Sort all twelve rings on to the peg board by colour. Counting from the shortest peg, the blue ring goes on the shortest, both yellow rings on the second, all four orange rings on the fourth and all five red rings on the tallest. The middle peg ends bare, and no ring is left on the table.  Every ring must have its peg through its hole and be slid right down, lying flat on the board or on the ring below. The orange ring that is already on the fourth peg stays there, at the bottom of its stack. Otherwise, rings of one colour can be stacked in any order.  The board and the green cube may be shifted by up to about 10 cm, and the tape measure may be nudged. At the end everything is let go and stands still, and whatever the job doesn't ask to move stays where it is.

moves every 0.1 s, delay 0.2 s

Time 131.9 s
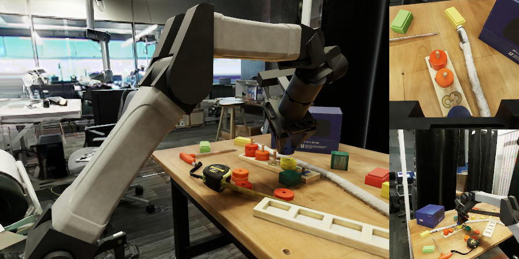C511 R556546395495572569597487521033

R509492480503494491490
R510488483503496491490
R508491484503497493490
R507493484501498494490
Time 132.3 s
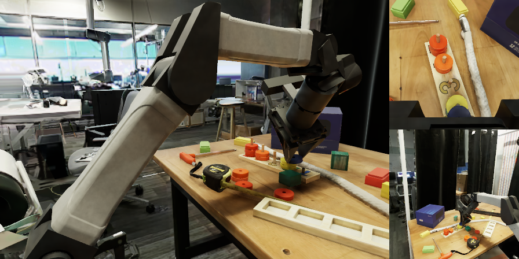C511 R557549391493572569595484526033

R507496484500498495490
R507498483500499495490
R506500483499499496490
R505502483499500497490
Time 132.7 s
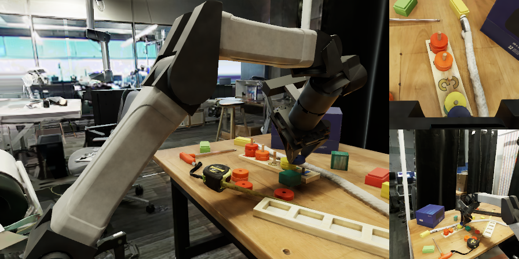C511 R558549390493571570594481528033

R505502484498500497490
R505502484498501497490
R505501484497501497490
R505501484497501497490
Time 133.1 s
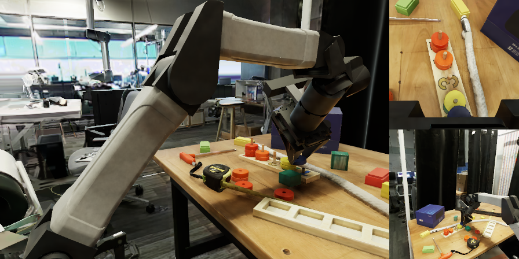C511 R559549390492570571594480529033

R505501484497501497490
R505501484497501497490
R504501486497502498490
R503500490498501498490
R500497496
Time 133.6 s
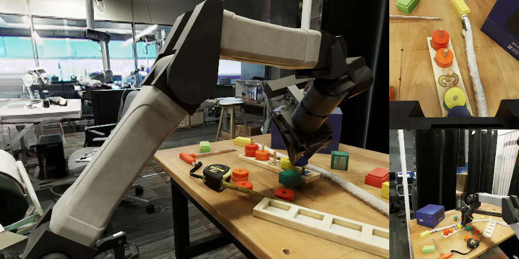C511 R560550387494571570594480529033

R500491501
R500490502
R500490502
R500490502
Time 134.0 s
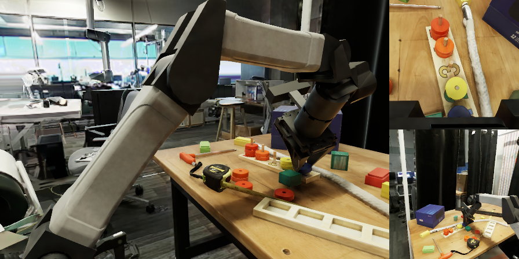C511 R560552385494573568594481529033

R500491502
R500493502
R500496502
R500498502
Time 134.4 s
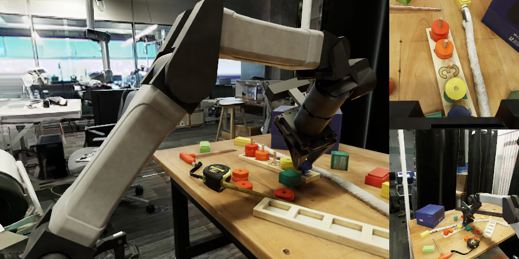C511 R560550385495572569593479529033

hold
hold
hold
R501500502
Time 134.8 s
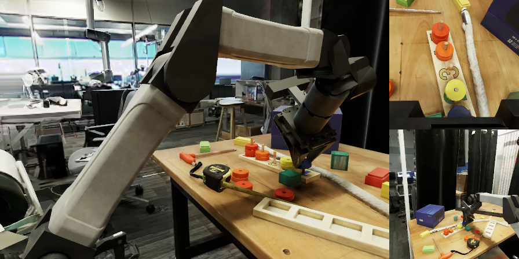C511 R560550386494572569593479529033

R502501504502500500490
R502503504
R501505503
R499508501500500503490
R498511500499500504490
R498513500498500504490
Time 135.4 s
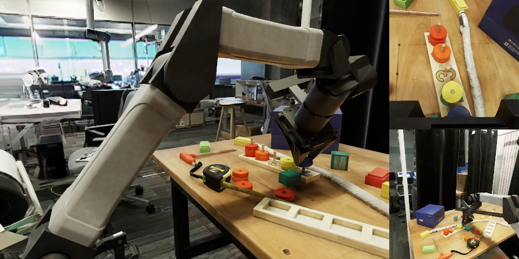C511 R561549387495570571593477529033

R499514500498501504490
R499514500498501504490
R499514500498501504490
R499514500498501503490
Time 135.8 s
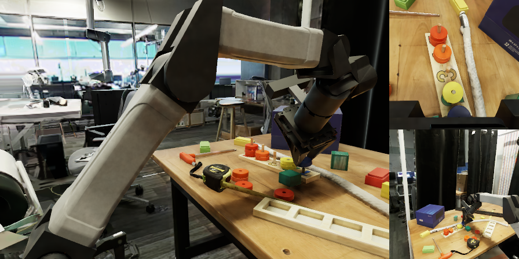C511 R560549387495570571593477529033

R499514500498501504490
R499514500498501504490
R499514500498500503490
R499513500498500503490
R499512500498500503490
R499509500
R500504499
hold
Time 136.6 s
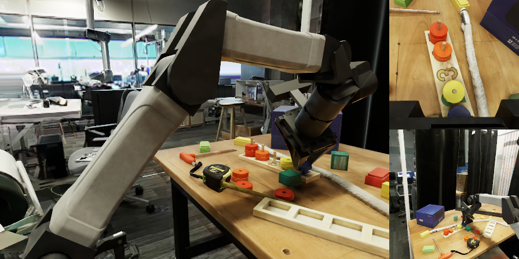C511 R560552387493571570594480529033

hold
R500500501500500500490
R500500502501500500490
R501500502
